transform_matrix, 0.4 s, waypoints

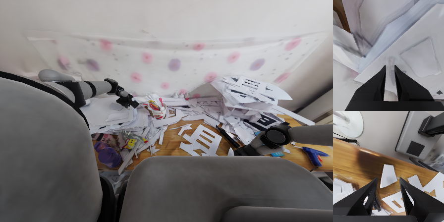R 235 -347 46, 0 0 -100, -31 95 0, 54. L 591 357 99, 17 14 -98, -87 49 -8, 21. Base. Camera 62 58 588, 70 0 -71, 0 -100 1
right matrix: -0.951 -0.309 0.003 0.235 -0.309 0.951 0.000 -0.347 -0.003 -0.001 -1.000 0.046; gripper: 0.054
left matrix: -0.465 -0.869 0.168 0.591 -0.862 0.488 0.137 0.357 -0.201 -0.082 -0.976 0.099; gripper: 0.021
base: 0.000 0.000 0.000

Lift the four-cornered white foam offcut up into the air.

right matrix: -0.951 -0.310 0.011 0.237 -0.310 0.951 0.004 -0.348 -0.012 0.001 -1.000 0.045
left matrix: -0.464 -0.870 0.168 0.591 -0.863 0.486 0.139 0.358 -0.203 -0.080 -0.976 0.109; gripper: 0.022
